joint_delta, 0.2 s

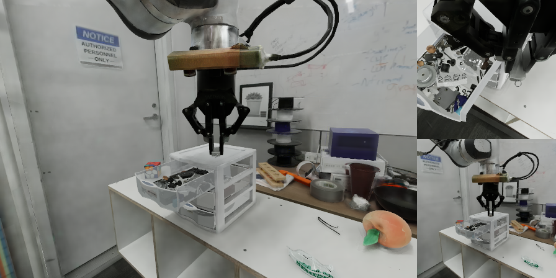R joints 3 13 -14 -107 4 119 -43, 603 -104 224, 0 1 -100, 51 -86 -1, 17. Camera 306 -336 318, 75 64 -19, 64 -77 -4

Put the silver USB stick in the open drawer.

R553451504425481531706483
